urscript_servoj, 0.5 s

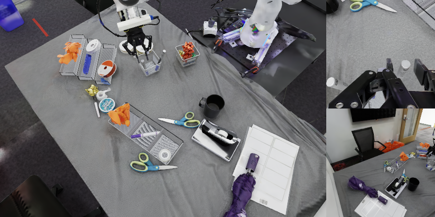R joints -17 35 -18 -97 51 108 55, 596 -213 171, 19 61 -77, 90 -42 -11, 39. Camera 955 340 950, -30 -34 -89, -75 66 0
servoj([-0.3053, 0.6127, -0.3199, -1.7000, 0.8927, 1.8858, 0.9581])
rq_move(144)

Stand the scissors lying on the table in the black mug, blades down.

servoj([-0.3038, 0.5859, -0.3445, -1.6817, 0.8513, 1.8453, 0.9582])
rq_move(146)
